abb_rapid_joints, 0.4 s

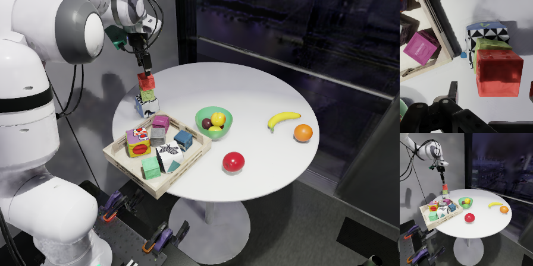R joints 14 18 15 -99 -7 117 58, 579 290 223, 2 0 -100, 45 90 1, 79. Camera -33 -419 773, 58 41 -70, 58 -81 0
MoveAbsJ [13.5,17.8,15.3,-99.1,-6.6,117.5,58.4], vmax, fine, tool0;
g_MoveTo 79.5;

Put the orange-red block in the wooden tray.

MoveAbsJ [14.2,20.3,15.4,-96.1,-6.5,116.0,59.1], vmax, fine, tool0;
g_MoveTo 79.8;
